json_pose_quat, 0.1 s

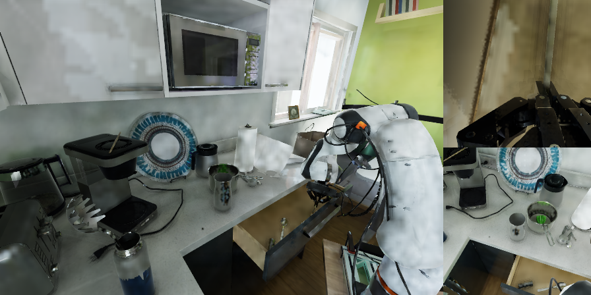R 184 -515 -137, -1 -2 -100, 97 -23 0, 6. Camera 321 528 565, 41 -84 -36, -90 -44 1
{"arm": {"position": [0.184, -0.515, -0.137], "rotation": [0.005, 0.783, 0.622, -0.008], "gripper": 0.006}}

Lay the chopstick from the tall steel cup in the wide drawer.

{"arm": {"position": [0.191, -0.516, -0.151], "rotation": [-0.001, 0.779, 0.627, 0.000], "gripper": 0.000}}
